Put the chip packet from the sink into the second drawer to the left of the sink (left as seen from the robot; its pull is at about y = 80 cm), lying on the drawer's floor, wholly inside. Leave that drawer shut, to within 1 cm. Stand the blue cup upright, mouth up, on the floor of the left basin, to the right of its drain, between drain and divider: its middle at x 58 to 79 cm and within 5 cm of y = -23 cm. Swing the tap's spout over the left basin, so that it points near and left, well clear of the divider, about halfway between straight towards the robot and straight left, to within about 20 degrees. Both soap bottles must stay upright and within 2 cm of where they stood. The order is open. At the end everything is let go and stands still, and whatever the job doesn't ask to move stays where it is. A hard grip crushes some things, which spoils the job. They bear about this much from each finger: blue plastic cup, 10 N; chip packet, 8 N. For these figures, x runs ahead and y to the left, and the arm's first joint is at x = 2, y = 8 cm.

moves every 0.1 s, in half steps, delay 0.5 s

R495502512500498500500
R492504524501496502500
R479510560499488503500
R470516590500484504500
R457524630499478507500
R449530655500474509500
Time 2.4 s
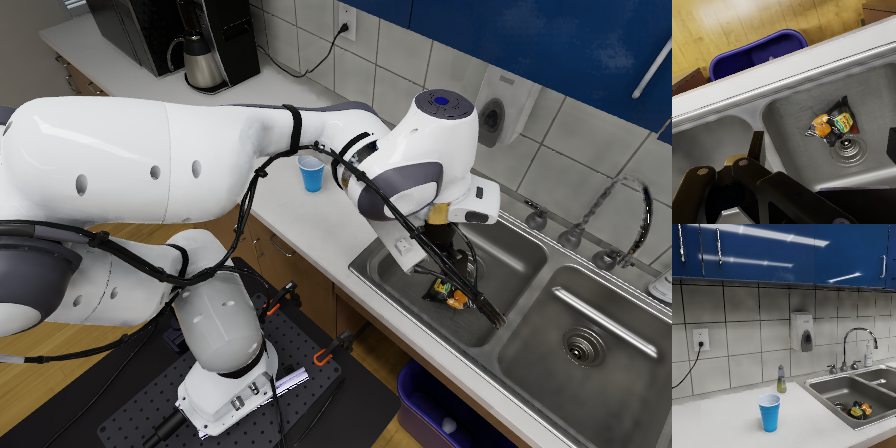C552 R544658344513599498454508588088e425570303

R443534669500472509500
R443534673498472510500
R442532672498472510500
R440530671498472510500
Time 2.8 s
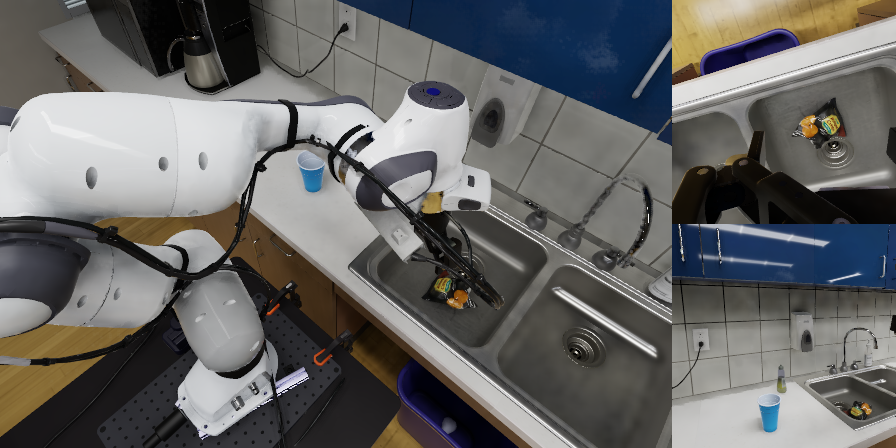C552 R541659352512599499448507585088e427569303

R433532667499470512500
R426532666497470513500
R416534660498468510460
R408534658498468510460
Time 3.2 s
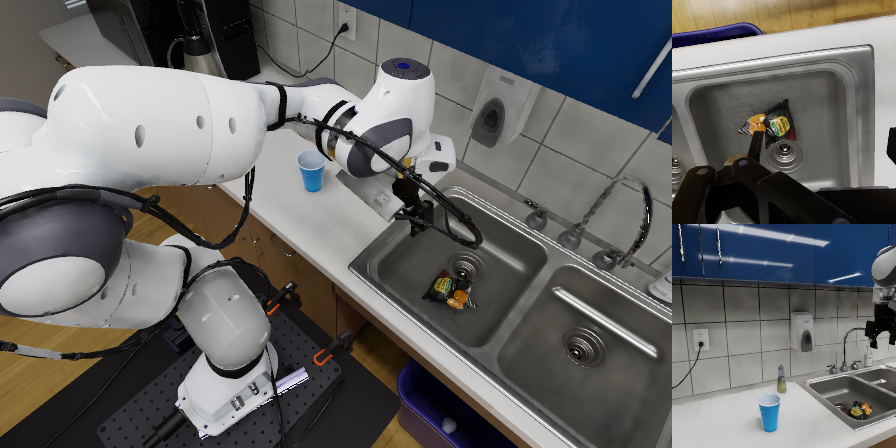C552 R531664377509600500434505575088e434567306

R397536650503462501460
R389536643506458495460
R379536632510456488470
R370534623511454486479
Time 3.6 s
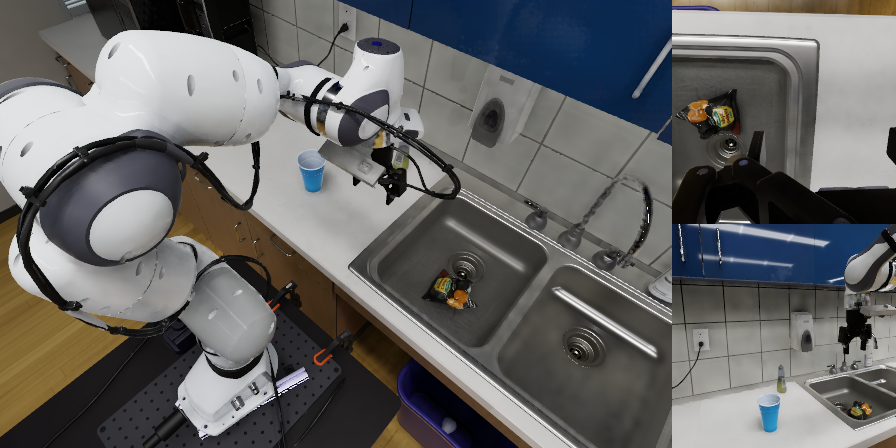C552 R519669400504600500422503563087e442564314

R364534611511456483489
R361536601510456481500
R357540590510456479500
R354542584510456481500
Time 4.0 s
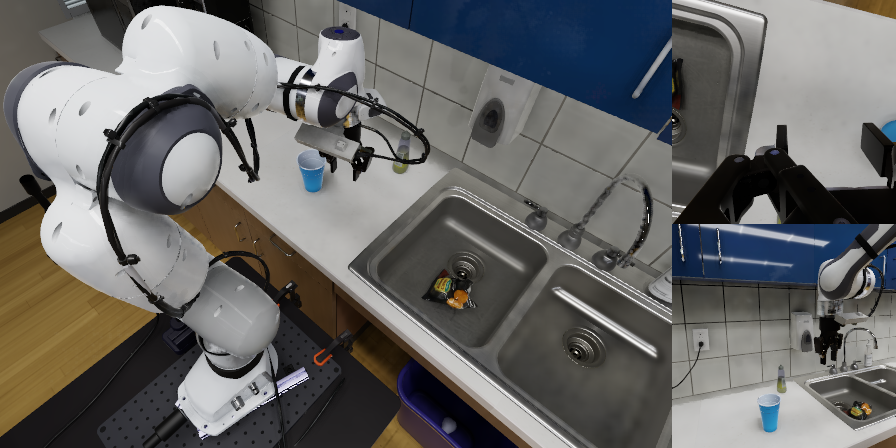C552 R503675422504600503411503545052e447564323

R353544581510456481500
R352546579512456480500
R353554578512456480500
R350558580511456483500
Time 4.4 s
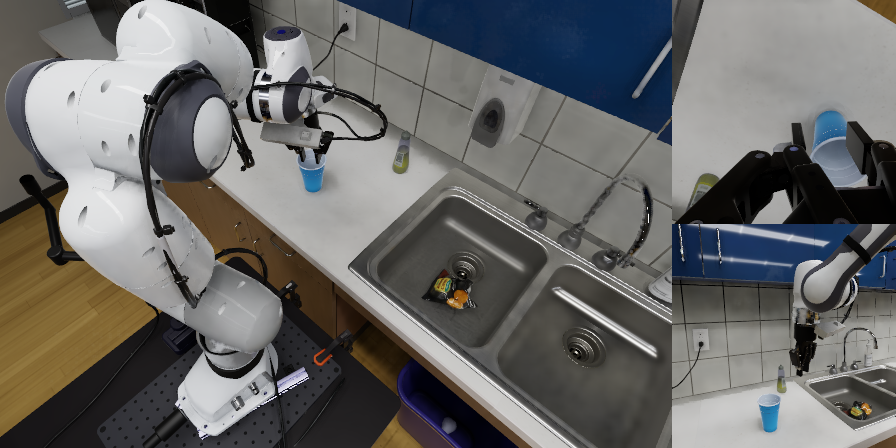C552 R481680440510599511403508522036e447564329

R350568580511454483500
R350576580511454483500
R351588577517456480500
R350596575523456479500
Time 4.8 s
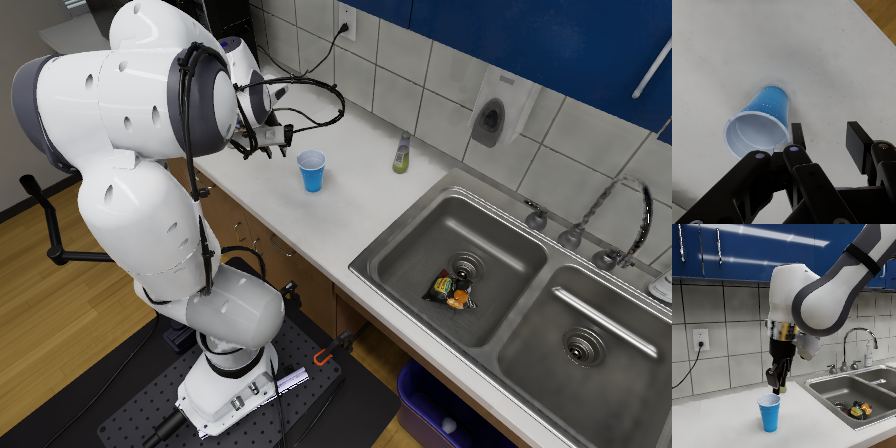C552 R457687451517597520402518499036e447565337

R352606572530458475500
R357614567535458473500
R363620562540460468500
R367624560542460467500
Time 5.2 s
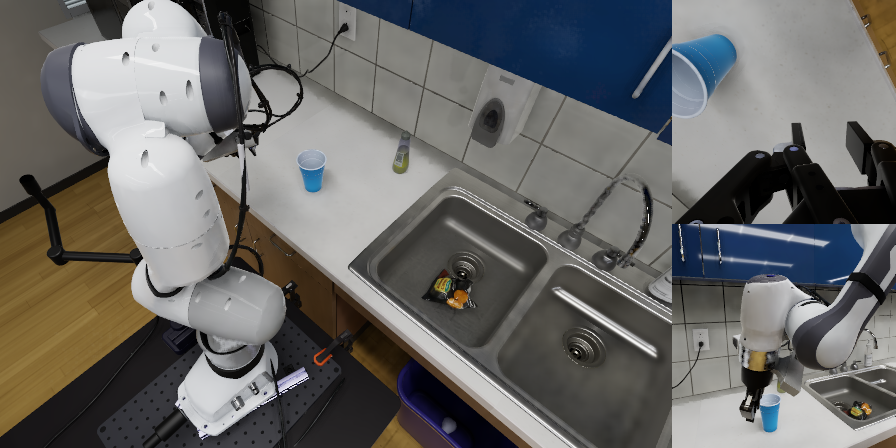C552 R435696460521593530408529476036e448569350

R368628555543460466500
R371634551544460468500
R373638546543460469500
R375644542543460469500
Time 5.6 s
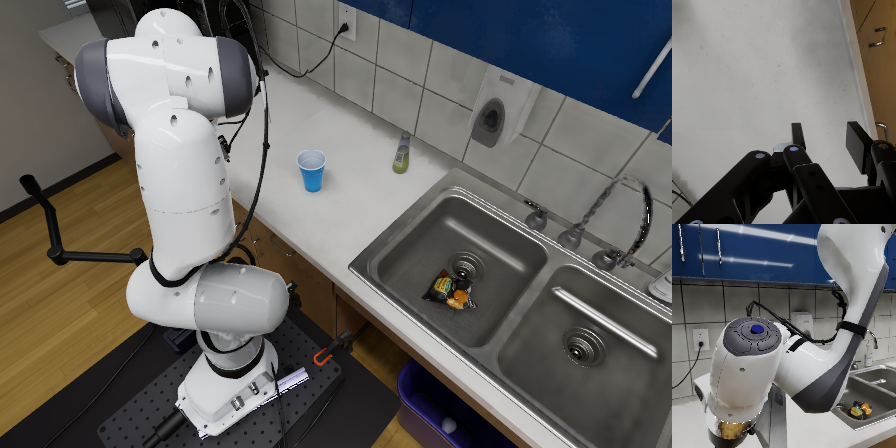C552 R412711466524584549421546459036e445577367

R387632538540464473500
R398622537536468474500
R423592533528476484500
R445564533521482489500
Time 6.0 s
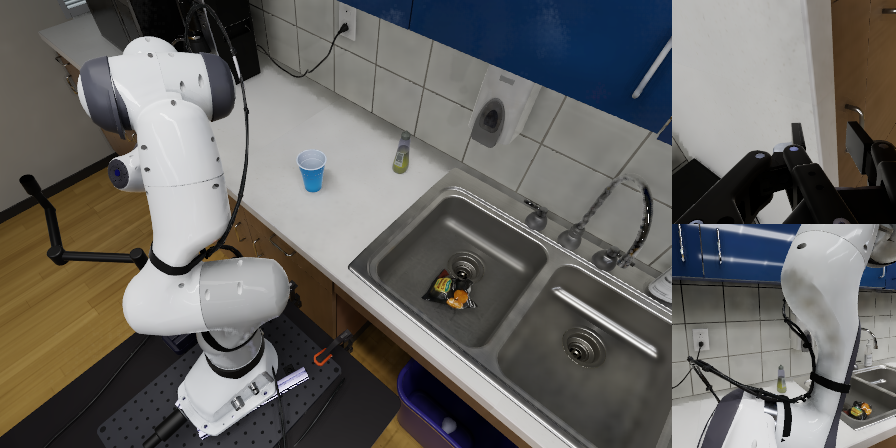C552 R393729470524568570441567455036e432592381

R468532530515490494500
R485510528510494497500
R493498522506498499500
R498494517506498499500
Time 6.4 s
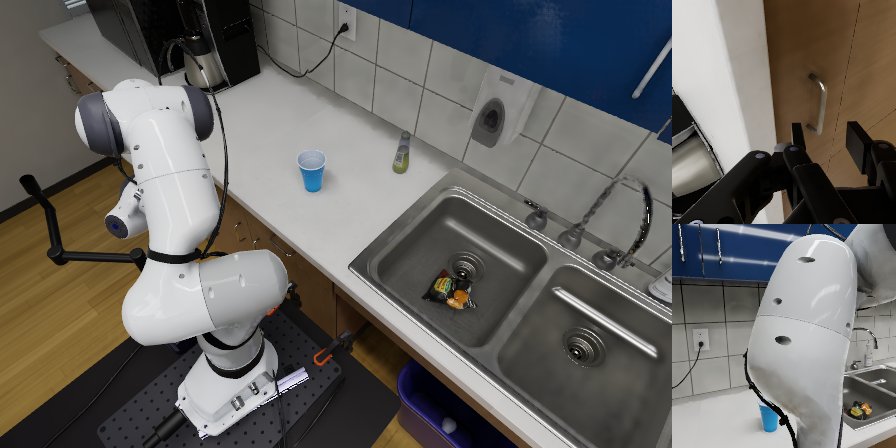C552 R377748472518551584460582459036e418611390

R497496513
R499498507
R498498505
hold
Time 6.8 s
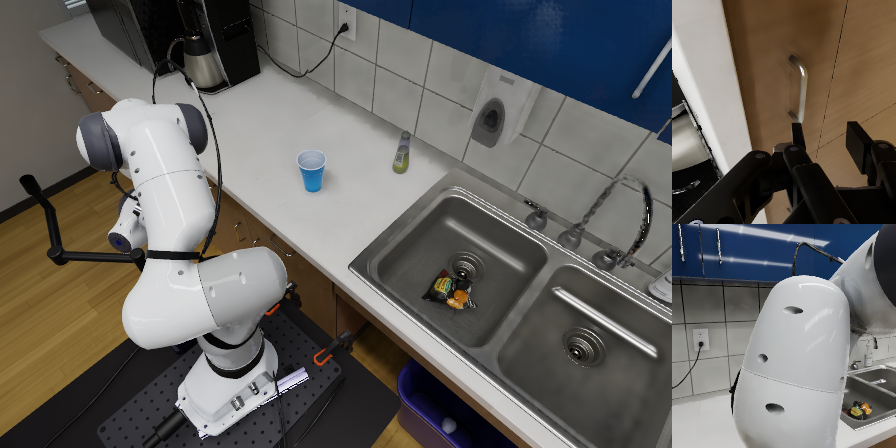C552 R372755474516546588465585461036e413621391

hold
hold
hold
hold
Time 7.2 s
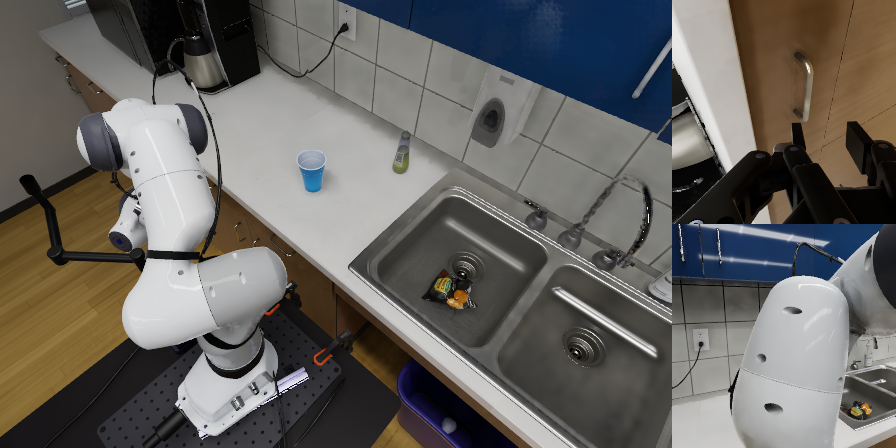C552 R372754476515545588466586462036e413621391

hold
R503506510
R505510518
R510526545
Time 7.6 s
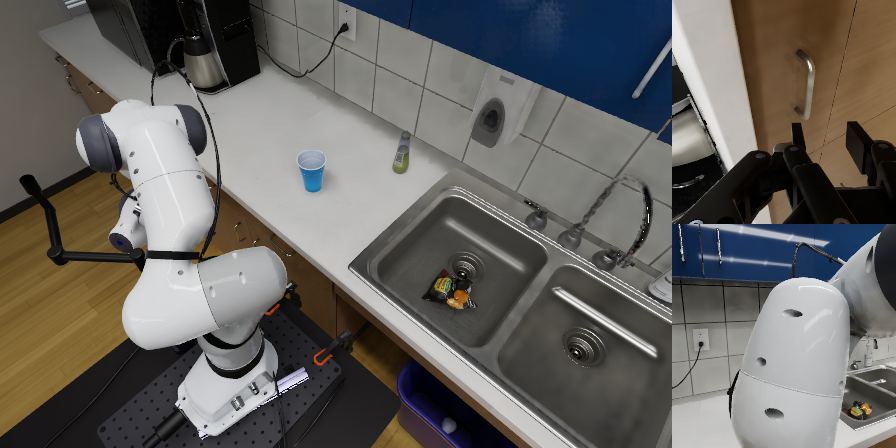C552 R371754476515543589466587463036e412622391

R512540566
R514554587
R514566601
R513568599494500501500
R511566596493498499500
R507560584493498499500
R503552575492498497500
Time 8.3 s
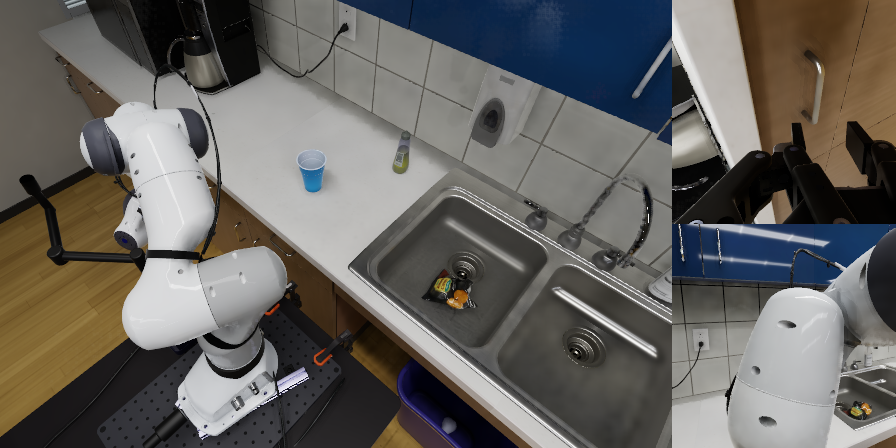C552 R373756482515541590466588466036e413626392

R500544561492498497500
R499536550495498498500
R498526535495498498464
R498520521493498499464
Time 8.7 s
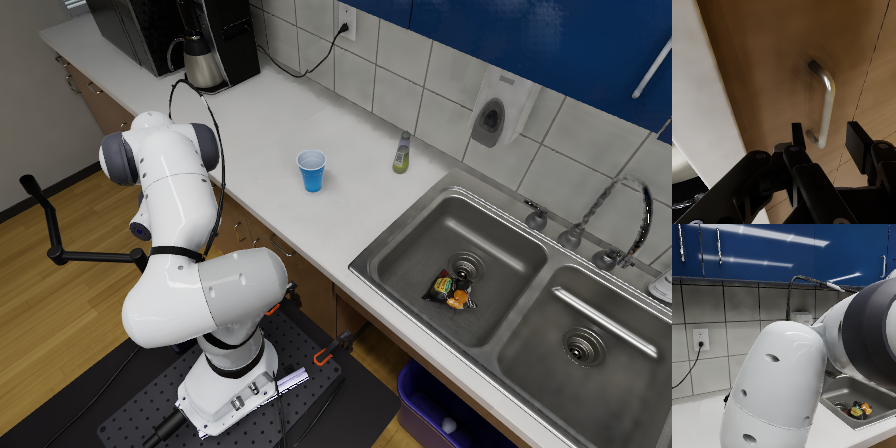C552 R376763495515541590465587466036e415637396

R497514511493496499466
R498510505492496497475
R500508504492496497485
R501502506494498497492
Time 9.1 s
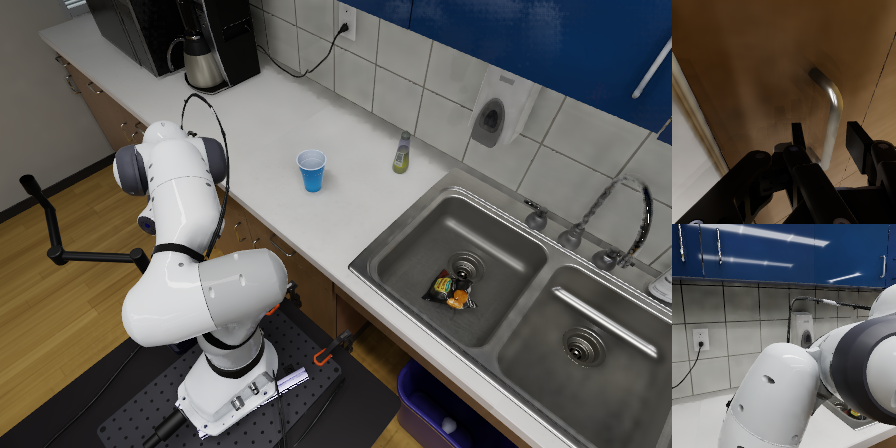C552 R377768504516541590465587466035e416645397

R501502506495498498492
R501502506495498498492
R501502506
R501502506
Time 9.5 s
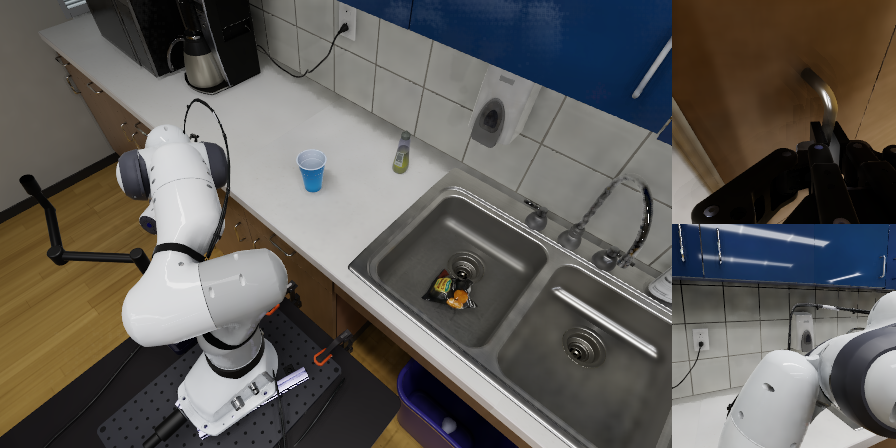C552 R376769505515542590465587466009e416648397

R501502506
R501502506
R495502498493498499492
R486502489492498502492
R461504464487498505492
R439504439482498509492
R410504409478498514492
R385504382475498517492
R368504363473496521492
R362504355473494521492
R359504352473494521492
R362504355473496523492
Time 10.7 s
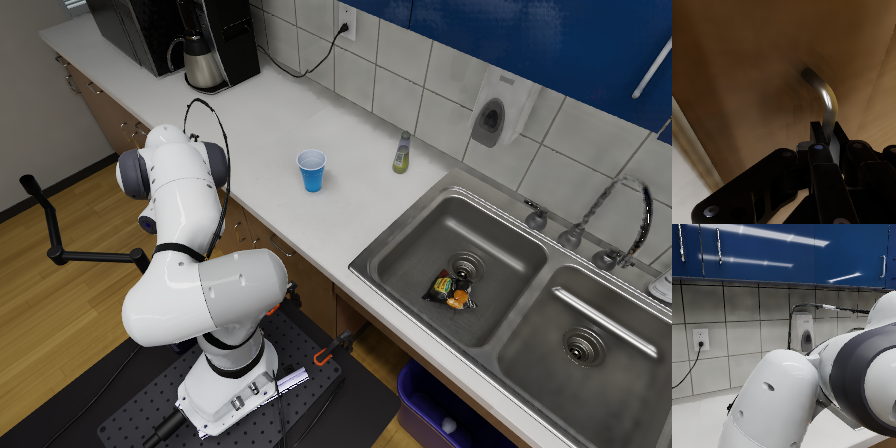C552 R375769504515543589464586465009e416648397

R366504358473496523492
R368504361474496524492
R371504364474496524492
R375506367474498524492
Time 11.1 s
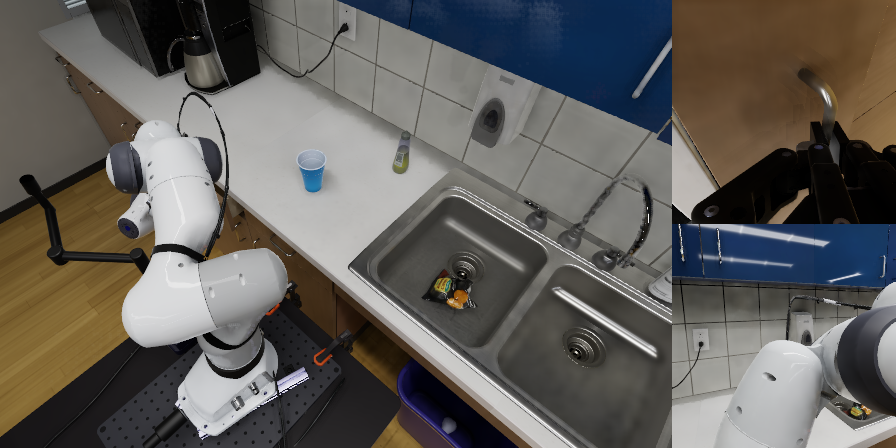C552 R362770490512551585458580458009e413643396

R380506373476498524492
R386506379478498523492
R406506400481498519492
R426506421483500515492
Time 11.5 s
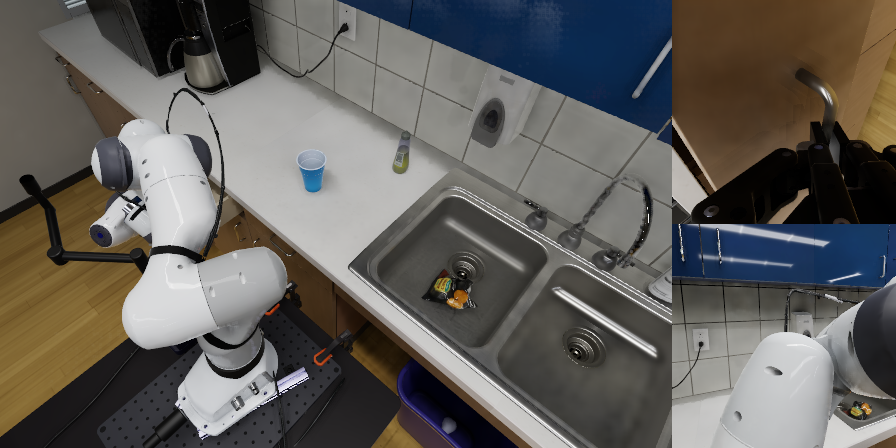C552 R347770474507560580453573450009e410639393

R450504447486500512492
R469504466489500510492
R480504479491502509492
R484504481490502507492
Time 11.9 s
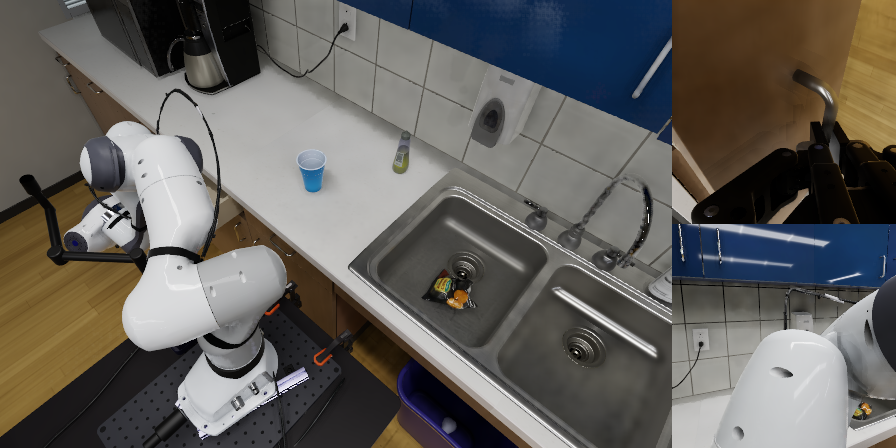C552 R333770459502566575448565444009e406637391

R484504481490502507492
R484504481490502507492
R484504481490502507492
R484504481490502507492
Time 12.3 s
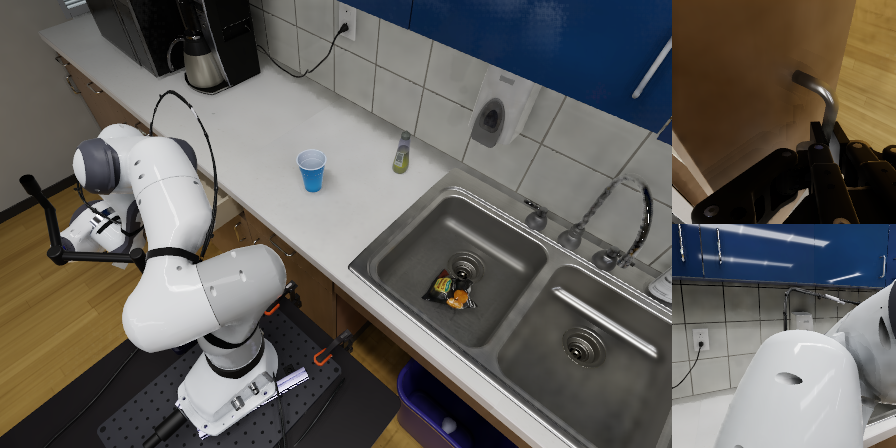C552 R327770453500568573447562442009e404637390

R484504481490502507528
R484504481490502507528
R484504481490502507527
R491504487494502505518
R498492483495502503509
R505482479
R510460472494502501500
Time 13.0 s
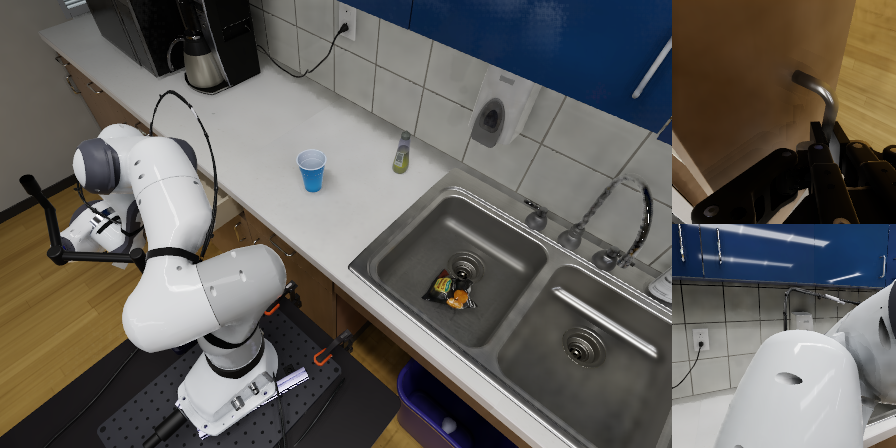C552 R326770452499569573446561442014e404637390

R516440465488504499500
R522408464469506500500
R527382466453508500500
R552348487445506499500
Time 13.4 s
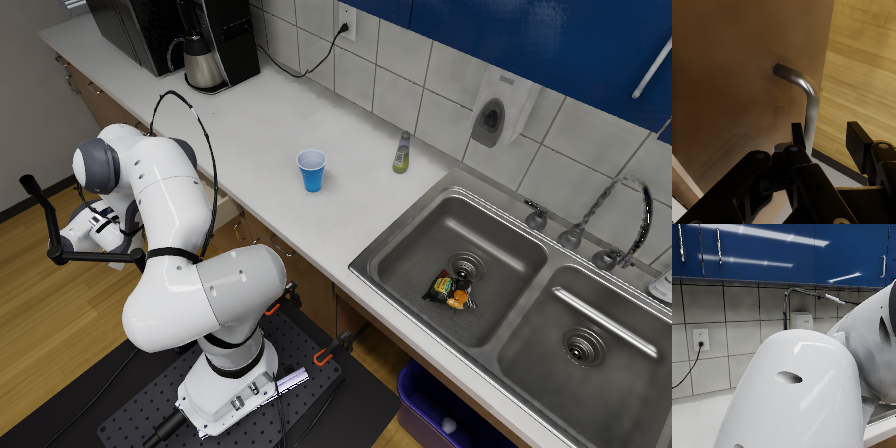C552 R324770450497571571445558440036e404637390

R575328506447504498500
R608328518453500497500
R631336518457498495500
R657362511468496494540
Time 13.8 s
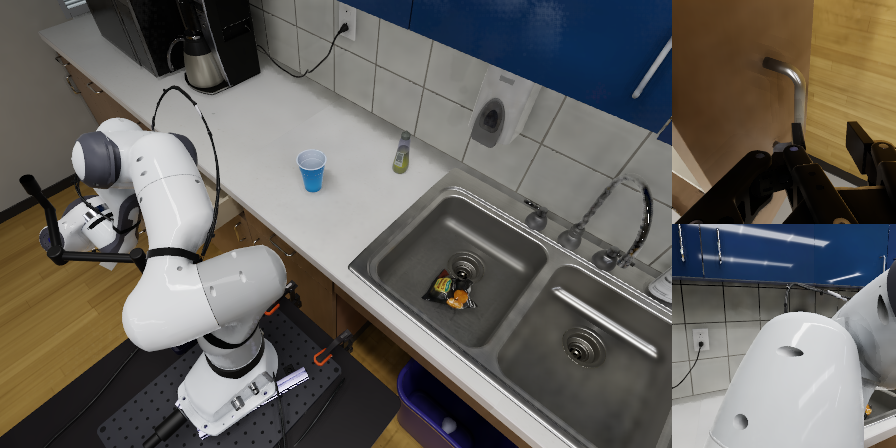C552 R323765446498577563440550437036e407632390

R675384504474496493540
R691410496480494492540
R702426490484494490540
R706434490486494491531
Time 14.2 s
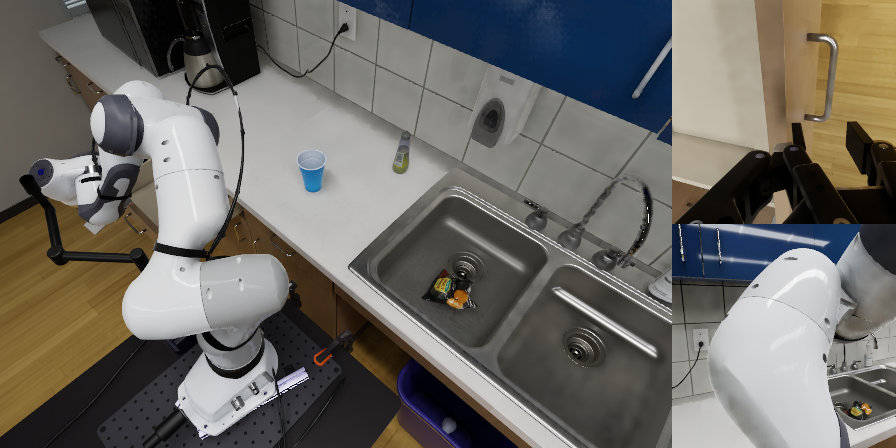C552 R329743450499592540434529430036e422617393

R706436490486496491523
R706434490486496491514
R704434489486496491505
R701434488488494490500
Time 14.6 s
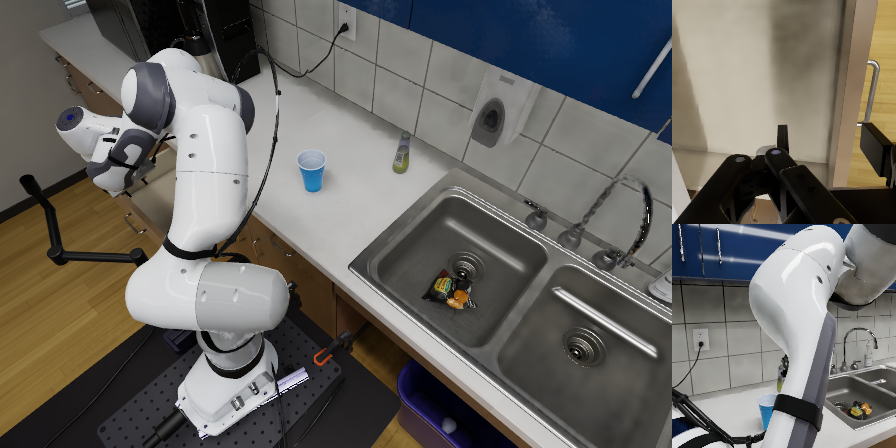C552 R350726457497596526433518428060e441603392

R699436489488494490500
R697438486488494490500
R699442480486496489500
R700446469485496488500
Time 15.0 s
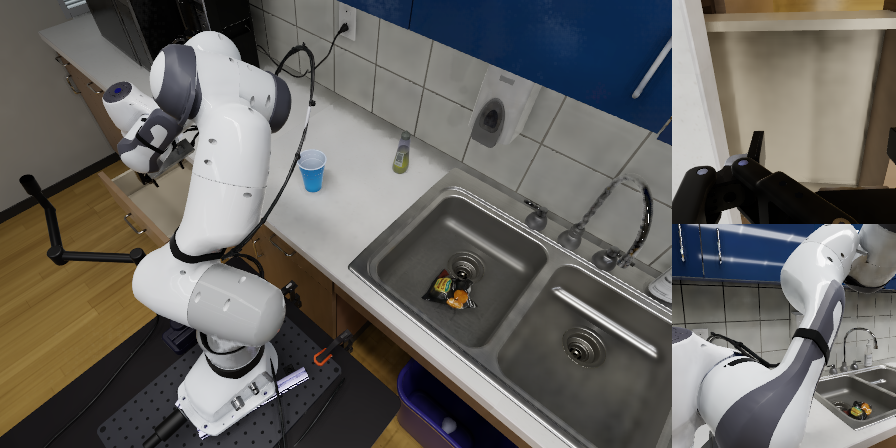C552 R377717460497598518432511428088e458593385

R700450460482496487500
R698454447480496488500
R695458437480496488500
R693464425483492484500
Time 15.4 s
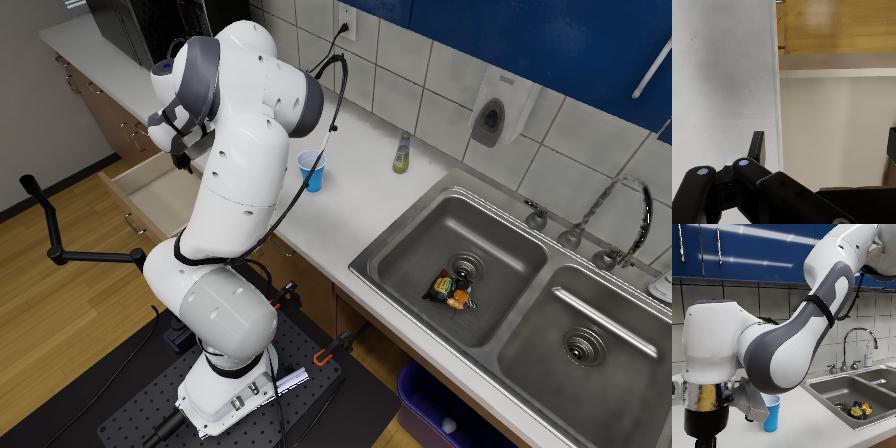C552 R404708464495599513431506428088e471586375

R690468415486488478500
R687474404489484474500
R685480391487482471500
R683486379488482468500
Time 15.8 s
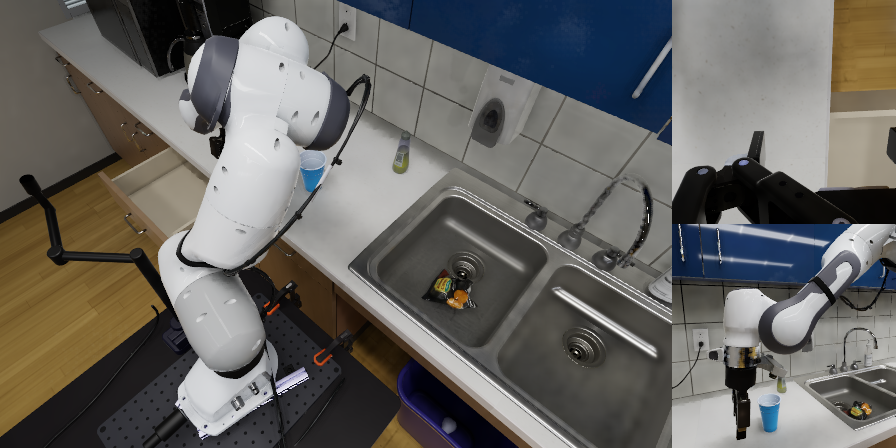C552 R432701464494600506430501429088e479581363

R681492371486482469500
R673498364488484468500
R626508392489488474500
R623516389489488474500
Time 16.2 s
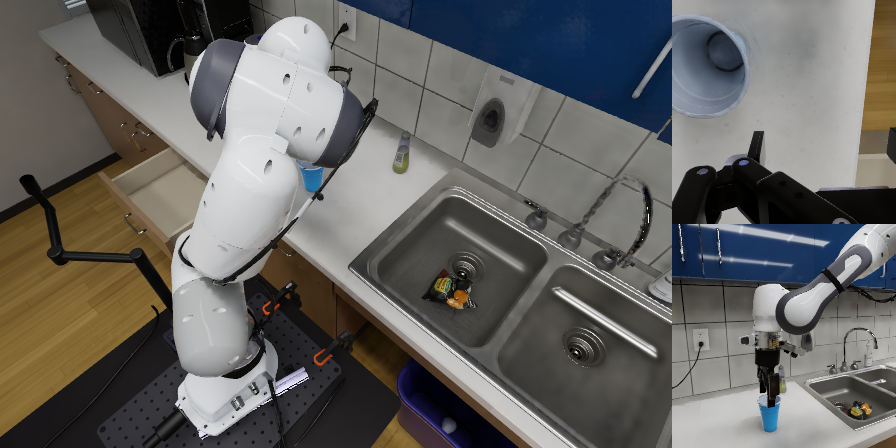C552 R459696458497600503432500427088e483577351

R629520384488486477500
R650516375489484474500
R658516371491482478500
R655514373493482481500
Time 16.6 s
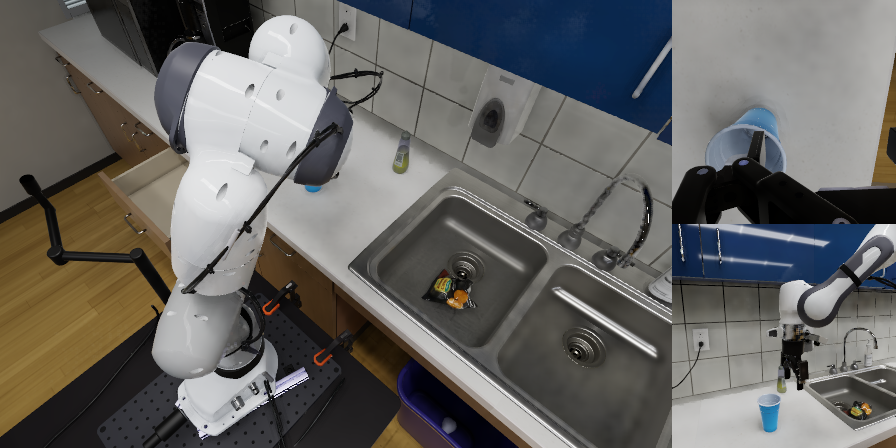C552 R484692444506600502437505423088e478571338

R649520378494480485500
R645528384494480485500
R642550395494480483500
R641568402493480481500
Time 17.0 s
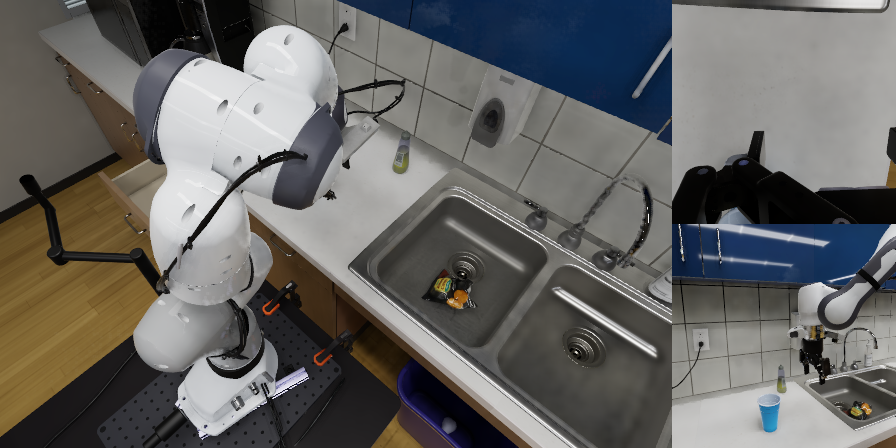C552 R504693430517599499440509421088e477569329

R625582420491480482500
R597572439488482481500
R601576448486482478500
R610590461486482473500
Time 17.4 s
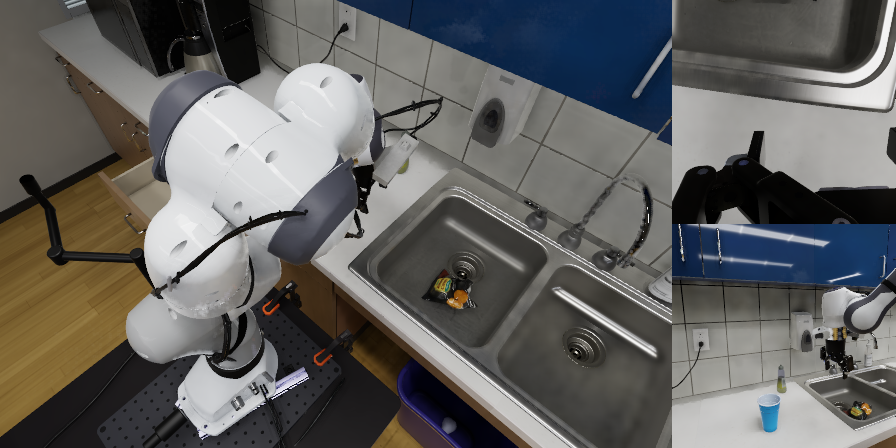C552 R528695413524597499446513417088e482570318

R621612464491484473500
R616636472493484479500
R611656476496486484500
R603652481498488488500
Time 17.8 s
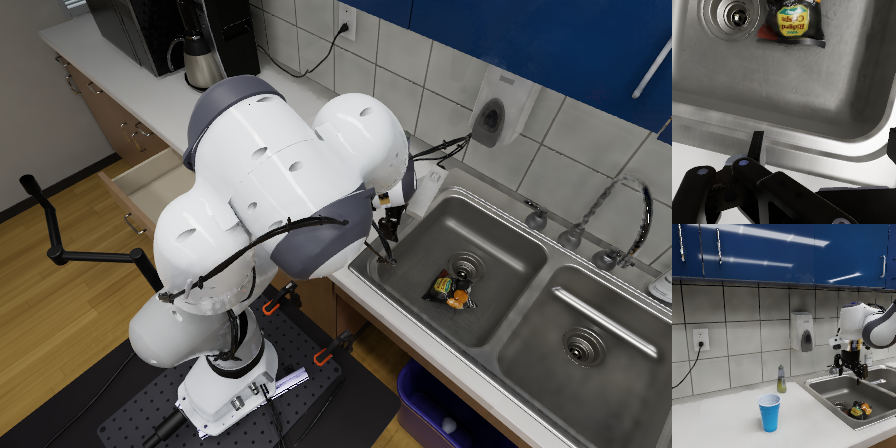C552 R545707402528596500452515414088e488573318

R596642486498490488500
R575608493496492488500
R560576498496494488500
R539538502497496490500
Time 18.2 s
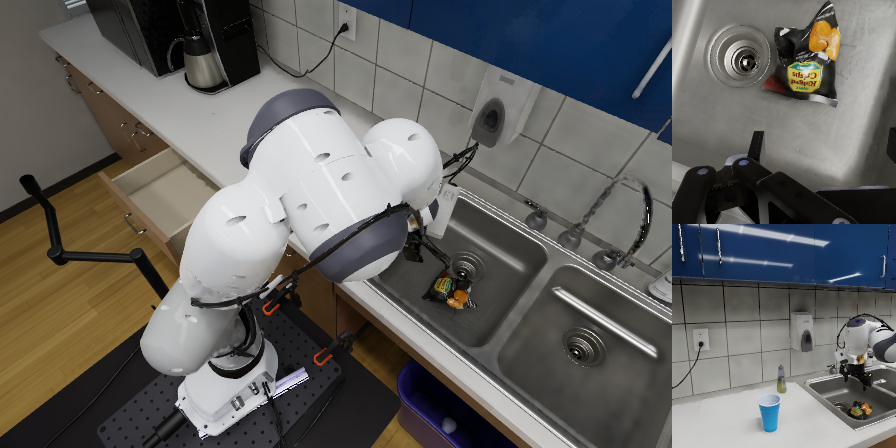C552 R562721395541591499461516409088e500582322

R526512502497498490500
R518498500495498491500
R512494496495498491500
R508494494494498492500
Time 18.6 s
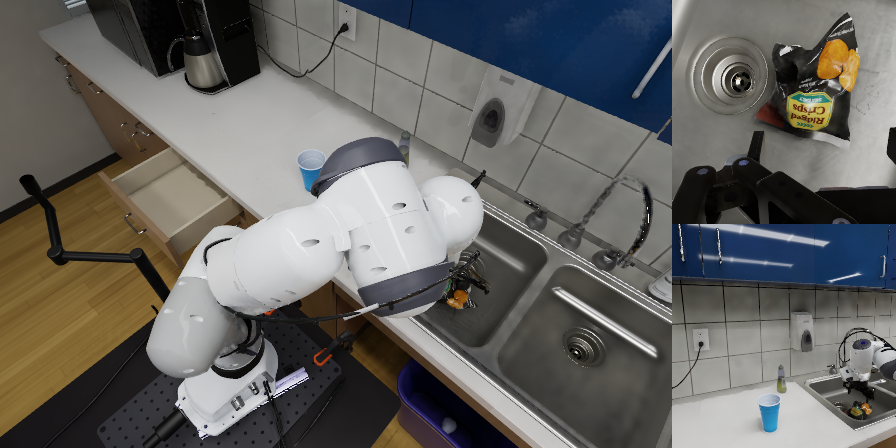C552 R574741392544590501466517407088e515597321

R507496492494498492500
R506496490495500494500
R505496493
R503494494
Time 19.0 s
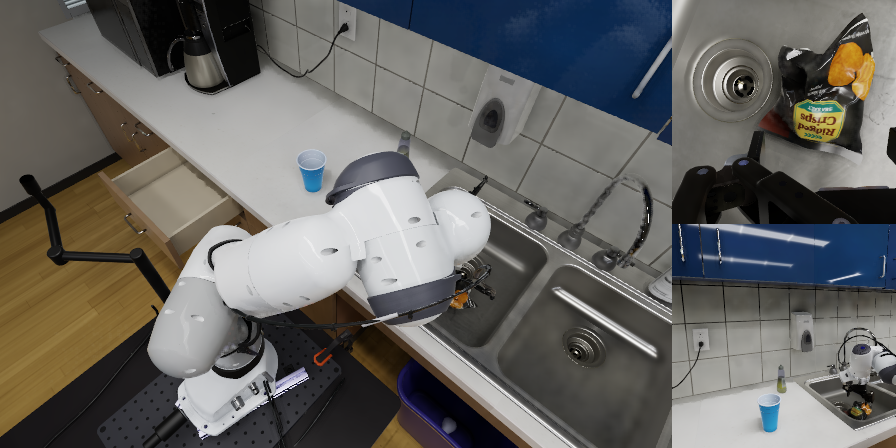C552 R577745393545589502467518407088e519602321

R502492495
R500492496
R498494496
R496496497
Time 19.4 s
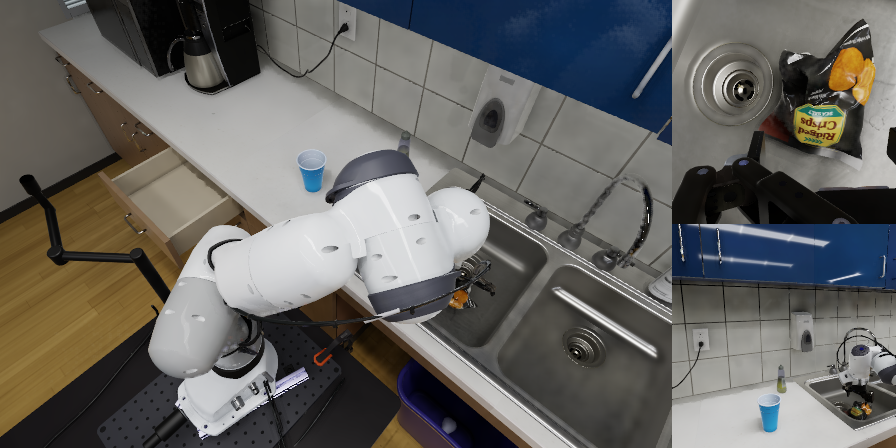C552 R577745393547588500468517407088e519602322

R495498498
R493500499
R495500498
R495500498
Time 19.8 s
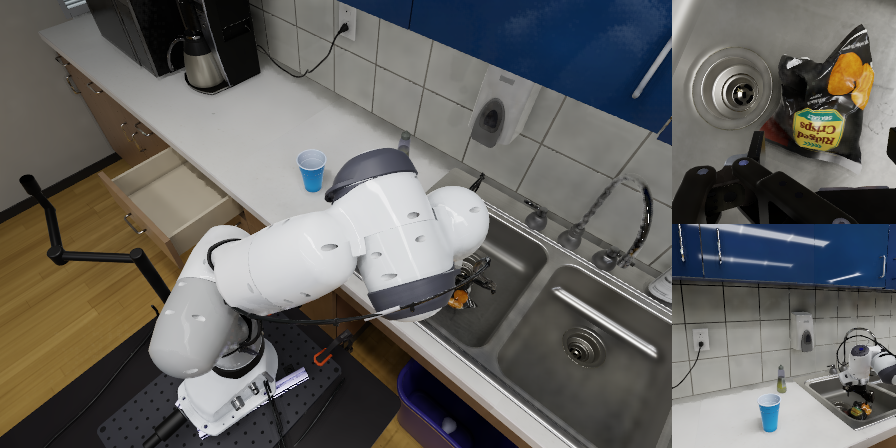C552 R578744393548588500468517407088e519602322

hold
hold
hold
hold
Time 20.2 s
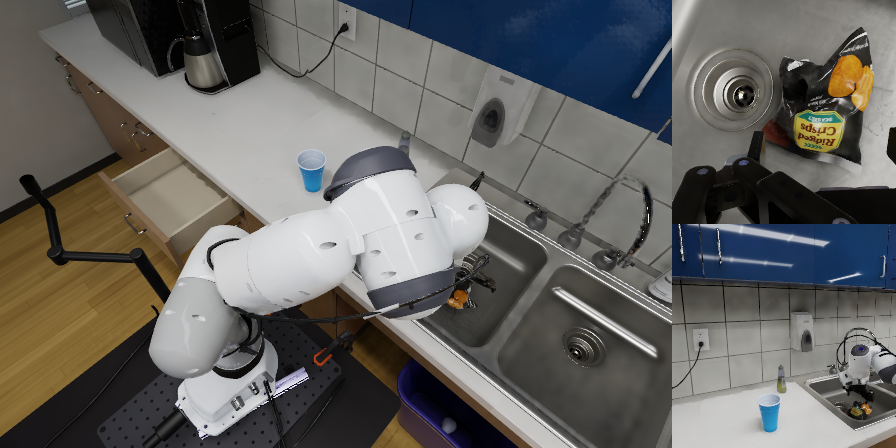C552 R578744393548588500468517407088e519601322

hold
R504512498
R508522498501498502500
R519550493
R528576492503496501500
R532596497503496501500
R534610500506496503500
R531606509506496503500
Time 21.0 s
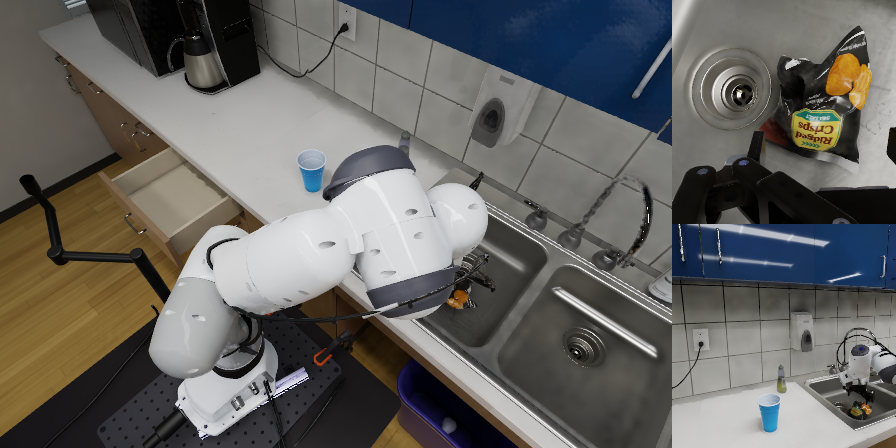C552 R578744392548588499468516407088e519601322

R531596516506496503500
R529580521506498503500
R528568524506498503500
R519552524506496503500
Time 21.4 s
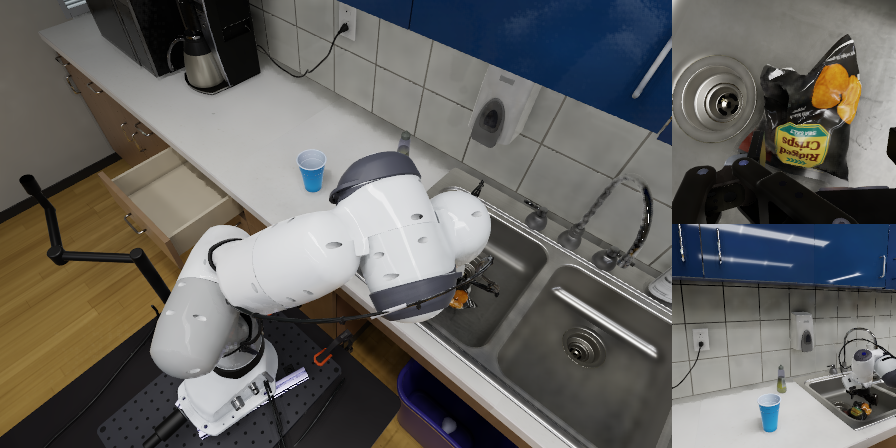C552 R581750388549587497469515406088e521605323

R514540522506496503500
R507532519506496503500
R504528516504496503500
R503526514504496503500
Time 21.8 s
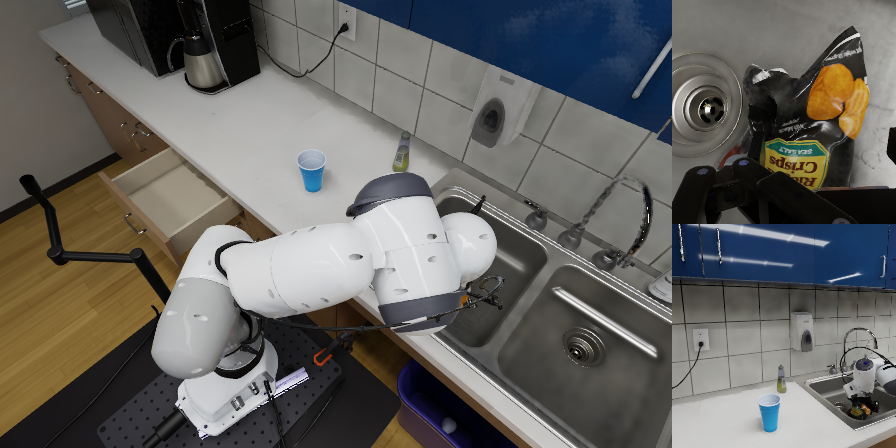C552 R584761386549587498469515406088e525614323

R503526514504496503500
R502524512504496503500
R502520508
R500512504
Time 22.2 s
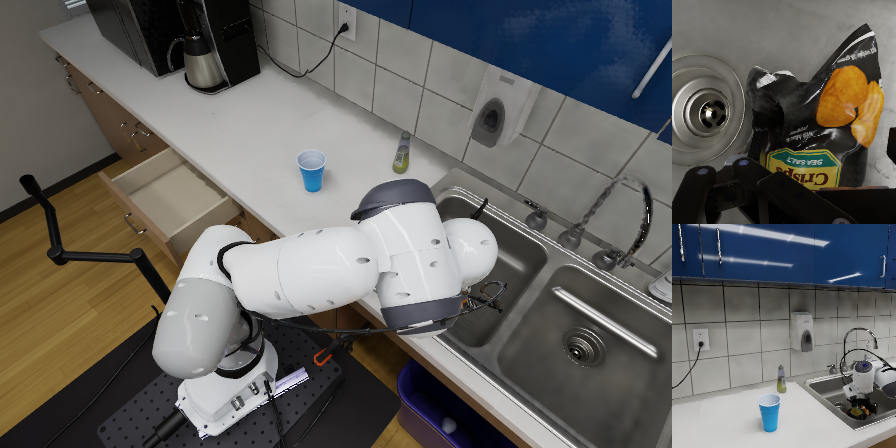C552 R586763387549587498468516406088e526617323

hold
hold
R500494500
R499494498
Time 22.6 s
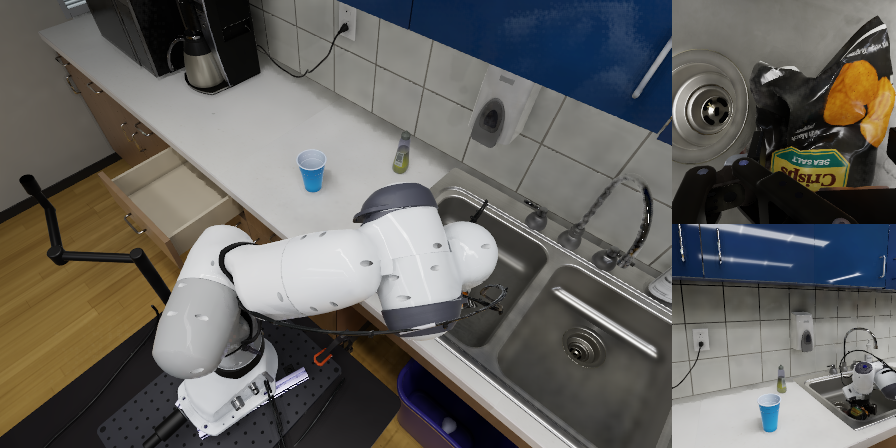C552 R586765389548588500469517406088e527619323

R499494498
R499494498
R499494498
R499494498
